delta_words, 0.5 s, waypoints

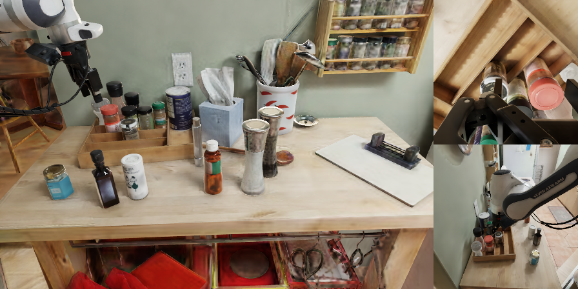R -379 307 824, 8 99 10, -73 -1 68, 72. Camera 494, -1 50 86, 100 3 0

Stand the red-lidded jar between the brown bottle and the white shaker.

R right 7 up 7 away 52 tipaway 2 ccw 7 tipright 2 open 1
